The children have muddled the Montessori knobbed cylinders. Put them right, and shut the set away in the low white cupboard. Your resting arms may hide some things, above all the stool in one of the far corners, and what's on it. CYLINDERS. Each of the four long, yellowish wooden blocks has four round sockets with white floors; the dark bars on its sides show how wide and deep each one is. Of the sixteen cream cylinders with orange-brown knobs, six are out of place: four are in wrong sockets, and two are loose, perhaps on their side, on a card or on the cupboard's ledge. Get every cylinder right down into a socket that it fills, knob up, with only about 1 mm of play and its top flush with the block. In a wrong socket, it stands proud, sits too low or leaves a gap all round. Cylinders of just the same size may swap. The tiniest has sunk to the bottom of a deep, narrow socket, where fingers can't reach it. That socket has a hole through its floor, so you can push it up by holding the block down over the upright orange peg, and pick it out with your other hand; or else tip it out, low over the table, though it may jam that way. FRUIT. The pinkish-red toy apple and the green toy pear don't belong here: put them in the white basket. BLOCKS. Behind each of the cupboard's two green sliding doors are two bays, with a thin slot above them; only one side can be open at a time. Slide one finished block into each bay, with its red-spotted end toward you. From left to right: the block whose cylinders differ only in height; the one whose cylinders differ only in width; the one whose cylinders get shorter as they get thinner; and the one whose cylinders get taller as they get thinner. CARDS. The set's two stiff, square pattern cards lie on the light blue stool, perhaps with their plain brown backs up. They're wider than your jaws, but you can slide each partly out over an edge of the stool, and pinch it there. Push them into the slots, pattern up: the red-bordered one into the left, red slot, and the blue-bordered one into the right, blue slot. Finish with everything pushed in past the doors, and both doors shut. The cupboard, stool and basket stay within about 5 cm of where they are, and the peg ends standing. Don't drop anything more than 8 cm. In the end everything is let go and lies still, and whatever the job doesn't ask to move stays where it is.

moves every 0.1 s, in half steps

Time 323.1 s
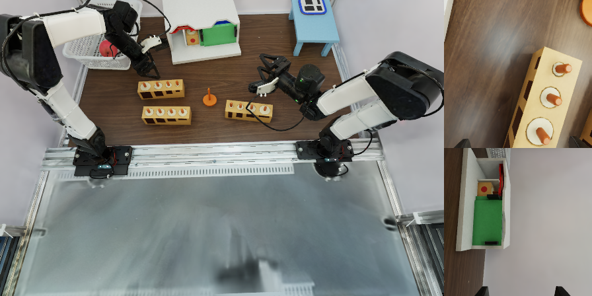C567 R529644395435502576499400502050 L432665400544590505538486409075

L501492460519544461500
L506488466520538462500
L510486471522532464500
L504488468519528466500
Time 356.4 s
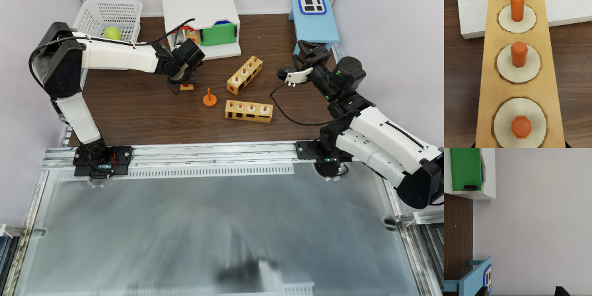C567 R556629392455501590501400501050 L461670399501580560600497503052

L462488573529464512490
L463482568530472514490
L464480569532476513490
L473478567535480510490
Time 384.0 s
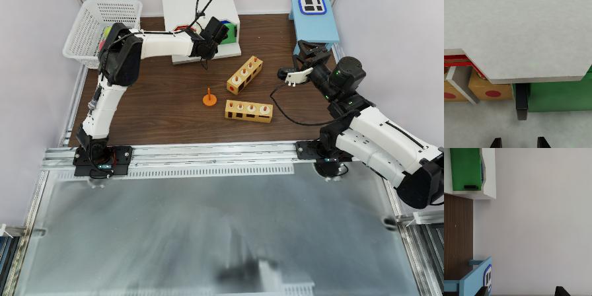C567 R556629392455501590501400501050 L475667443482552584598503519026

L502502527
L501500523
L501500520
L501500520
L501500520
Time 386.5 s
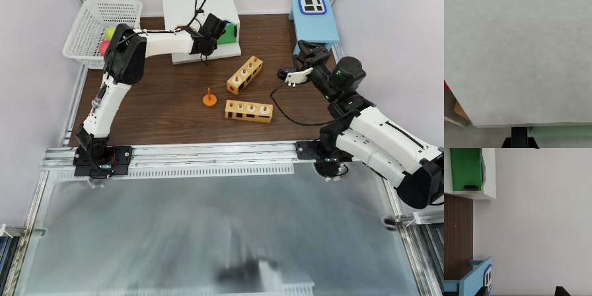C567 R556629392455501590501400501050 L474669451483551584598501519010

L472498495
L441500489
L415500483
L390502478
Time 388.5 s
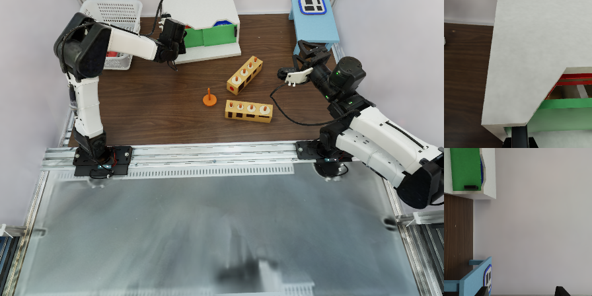C567 R556629392455501590501400501050 L444669445486550585599499517010

L456500482497498505500
L458502481497496505500
L458502481497494505500
L456502482495494507500
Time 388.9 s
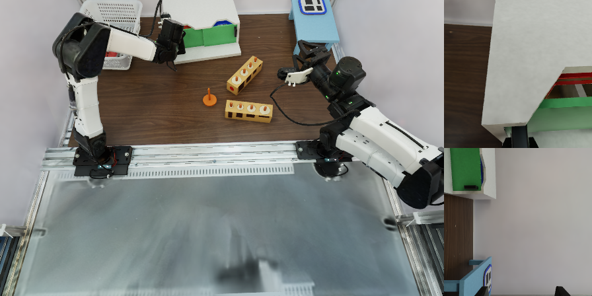C567 R556629392455501590501400501050 L444669445488550586599498515010

L456502482495492507500
L456500482495492507500
L456502482495492507500
L458502481495492507500
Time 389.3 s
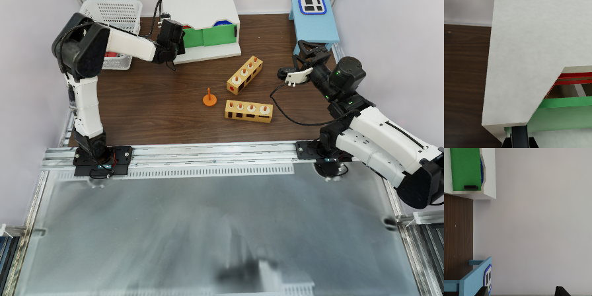C567 R556629392455501590501400501050 L444669445489550586599497514010

L458502481495492507500
L458502481495490507500
L458502481494490508500
L458502481494490508500
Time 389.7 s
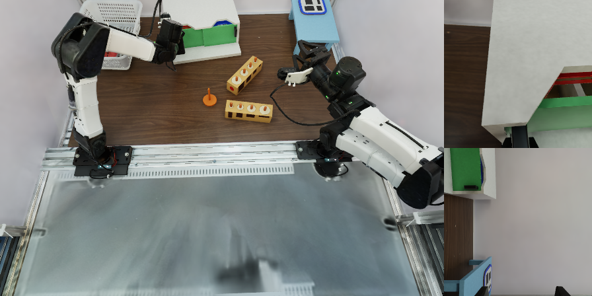C567 R556629392455501590501400501050 L444669445490550586599497514011

L458502481495490509500
R492504509494500505500 L475502489495490509514
R486510517487500513500 L493502498494490508514
R473518533478502524500 L492500499495490507512
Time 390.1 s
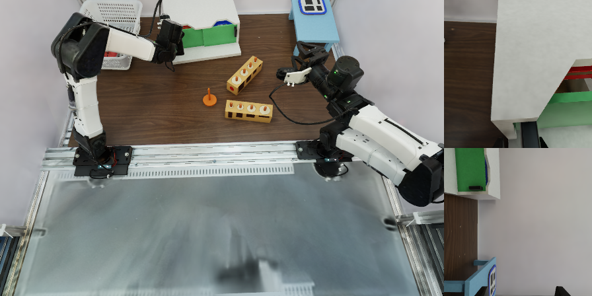C567 R556631393455504589501400504050 L442670444487552585599500515023

R467514541471504534500 L501492504500492503500
R462502548472508544495 L505484478501492502507
R463486552474512550495 L509478451501494502507
R466474550480514551494 L516454435502494499505
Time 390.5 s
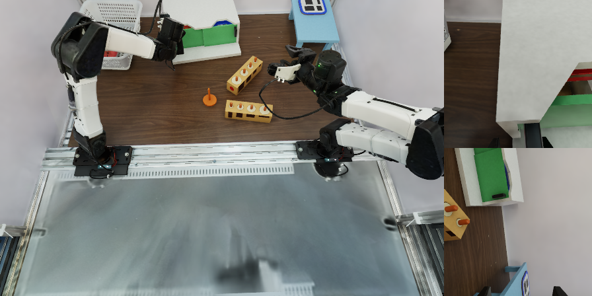C567 R549641400456519588513405527046 L442669443484553583599503517029

R467472548481516549500 L521428425505496496500
R474472540485514544500 L517418433506494495500
R475470539486516543500 L489432431505494496500
R475476539487516540500 L461458423502492499500
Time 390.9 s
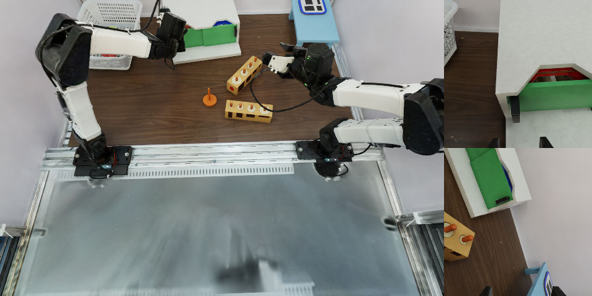C567 R545643406458524587530412538044 L445657434486551585599501515029

R471484540485516538500 L444476414498494501500
R471488540484516537494 L441476414498494501500
R471486540484518537494 L443472417
R472484542484518537500 L445472418
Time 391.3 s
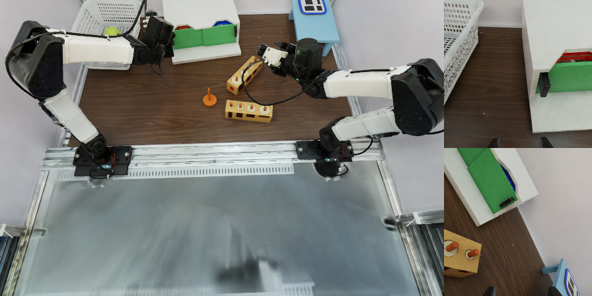C567 R541646411460528587543422545039 L436652423485552584599502516029

R469486541484520537500 L443476417
R471492543484520537500 L443480417503498500500
R469498541483520535500 L445482418
R466502547480524538495 L447486424
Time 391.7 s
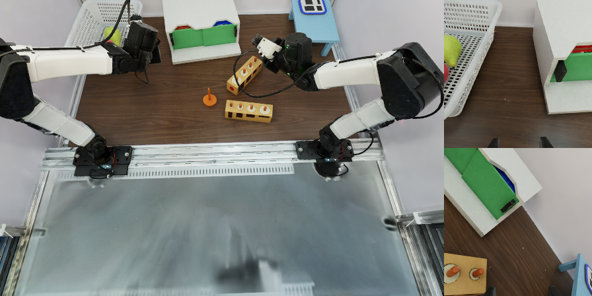C567 R537648416462532587555432549039 L428648413486551585599501516029

R461504551477528541495 L451488429
R457508554475530542494 L466500450
R458516556472534542500 L480510467
R463524555471536543500 L492518484
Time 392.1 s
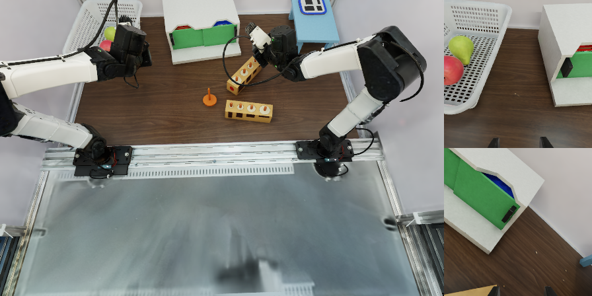C567 R529651425467537587573451548033 L423644406487550586599500516029

R463526555471538543500 L495522488
R461526553472540542500 L497520490
R461528553472540542500 L497518490
R461528553474542540500 L498516491
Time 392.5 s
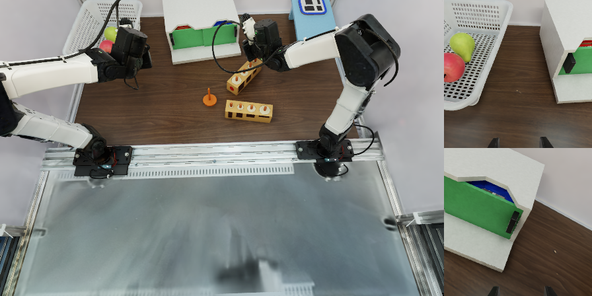C567 R522656433473543586587473541033 L422645404486550585599501516029

R463530552475544539500 L499510496
R467532551476544536500 L499504498
R469532547477544535500
R484524531484536524500
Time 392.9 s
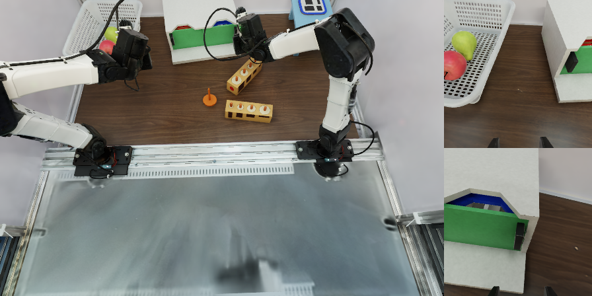C567 R515661442480549585596493526033 L422646404484550585598501517029

R492522530489528517500
R496520527492520509500
R493516532495514507500
R498510525497512503500
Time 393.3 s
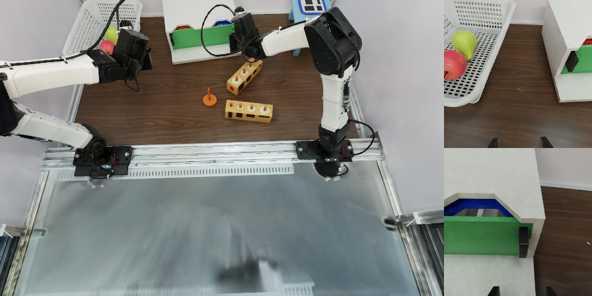C567 R512665445484551584598500519033 L422646404484550585598501517029

R502506524500508500500
R504502523500508500500
R503502526502506499500
R508502528502506499500
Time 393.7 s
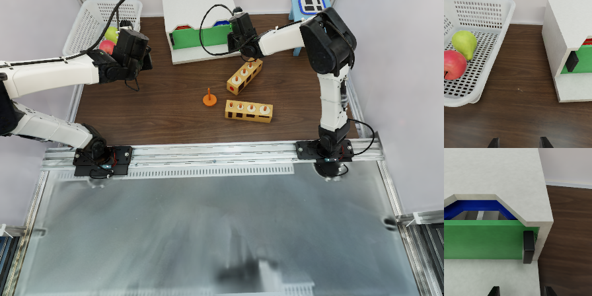C567 R511666447484552584598501518033 L422646404484550585598501517029

R509504526502506499500
R508502528
R503500526
R502496522
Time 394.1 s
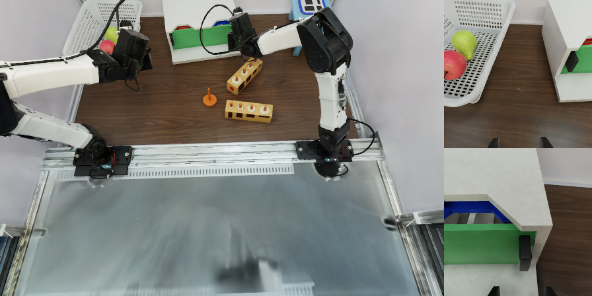C567 R511668450485552584599501517033 L422646404484550585598501517029

R503492516
R505490512
R505488512
R505490512
R505490512
R505492512
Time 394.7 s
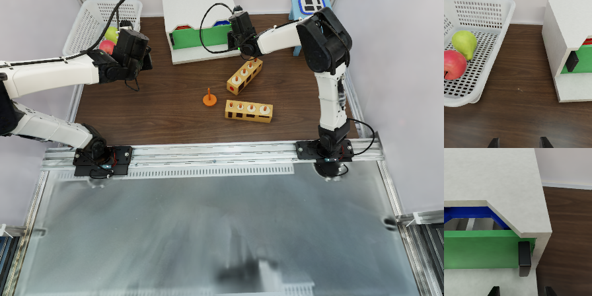C567 R511668450485552584599501517033 L422646404484550585598501517029

R504496507
R504502502
R503504497
R503504497
R503504497
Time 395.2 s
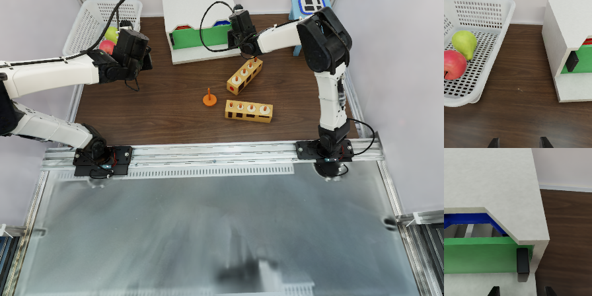C567 R512667452486551585599501516033 L422646404484550585598501517029

R503504497
hold
hold
hold
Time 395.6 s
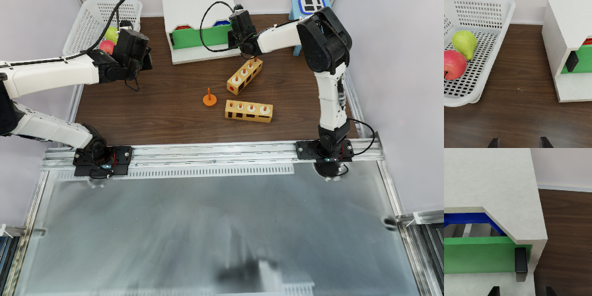C567 R512667452486551585599501515033 L422646404484550585598501517029

hold
R498508510
R495512522499496498500
R491516533
R491512542
R492502530500494503500
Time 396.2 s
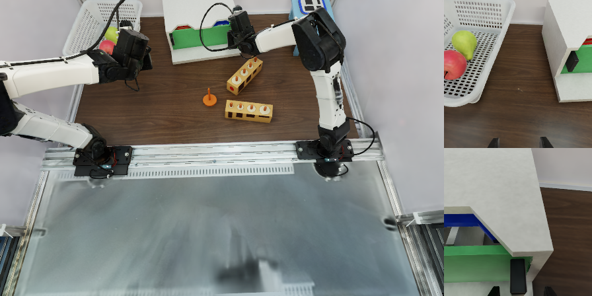C567 R512670456488552585599499515033 L422646404484550585598501517029

R490494516501494504500
R490492503501494504475
R488490502501494504475
R488490502501494504484
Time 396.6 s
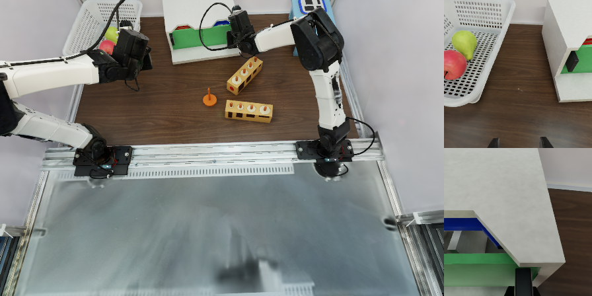C567 R511671457486552584599500517010 L422646404484550585598501517029

R498490504
R498490504
R498490504
R470490499
R441490495
R413490490
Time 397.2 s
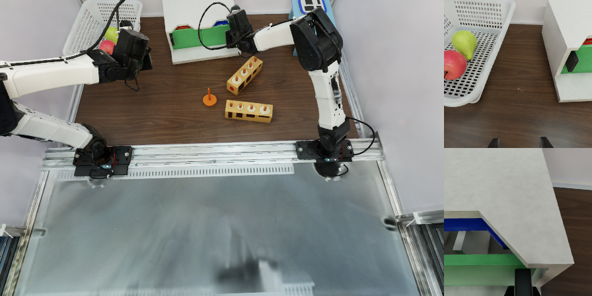C567 R508671456485553583599500517010 L422646404484550585598501517029

R397490490
R427490494
R432490494
R431490493
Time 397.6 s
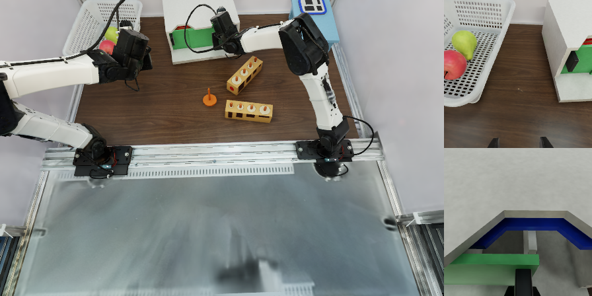C567 R495671454484553583598500518010 L422646404484550585598501517029

R438490495
R439490496506504500500
R447490492
R447490492
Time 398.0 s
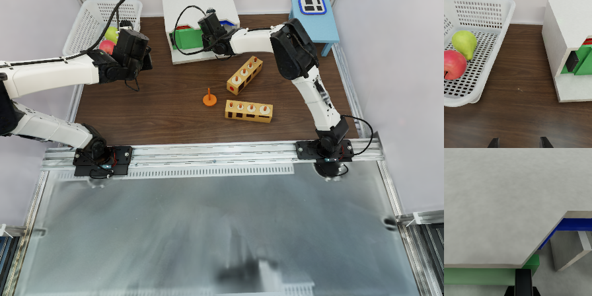C567 R486671452484554583598500519010 L422646404484550585598501517029

R455490493
R464490494
R469490494
R472490495
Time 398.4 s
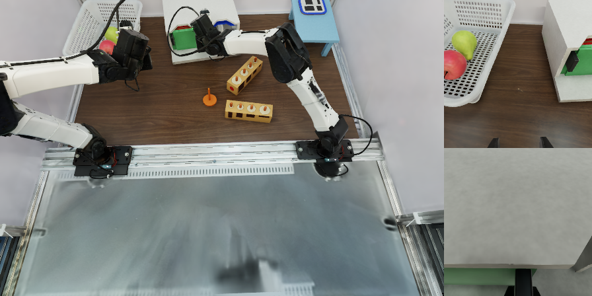C567 R480671451485554583598500518010 L422646404484550585598501517029

R475490495506502500500
R473490496507502502500
R468490496507500502500
R464490494507498502500
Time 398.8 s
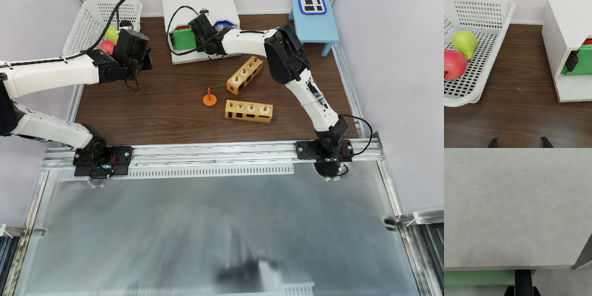C567 R480671451488555583599499515011 L422646404484550585598501517029

R461490494508498504500
R461490494508496504500
R461488494509494505500
R461488494509492505504
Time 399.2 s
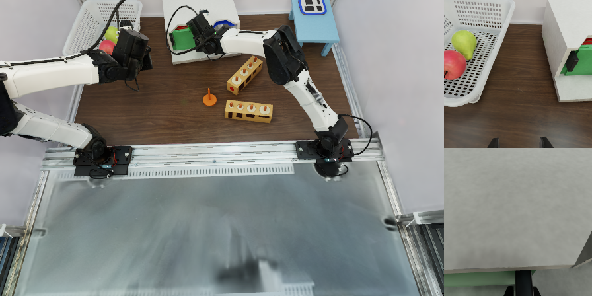C567 R480671451490555583599498513011 L422646404484550585598501517029

R461488494511492507500
R461488494511492507500
R461490494509492505500
R461488494509492505500
R461488494509492505500
R476494496511492507514
R493500498511492507514
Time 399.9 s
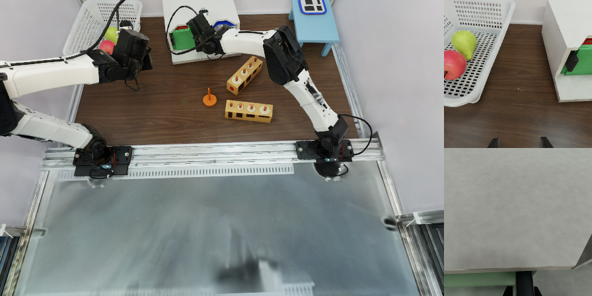C567 R480671452489554583599498514018 L422646404484550585598501517029

R493500498509492508512
R498502491504494505500
R491458471505496509507
R494434450506496510507
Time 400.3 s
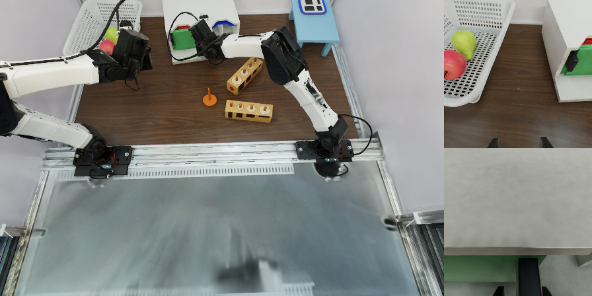C567 R481676450488554583599496516028 L422646404484550585598501517029

R509404430505498509500
R514366426506498510500
R519366426499510517500
R535394426487524519500
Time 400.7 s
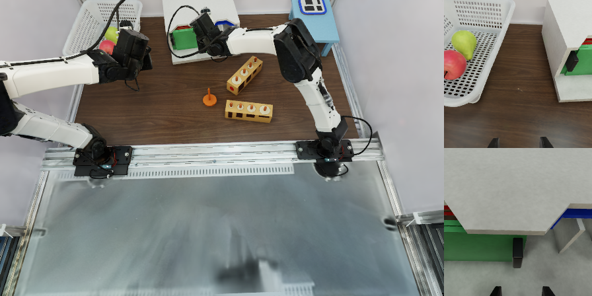C567 R483661442486554583598499518030 L422646404484550585598501517029

R555444422476538515500
R568484417466546510500
R573494413467550507520
R575482409470554507520
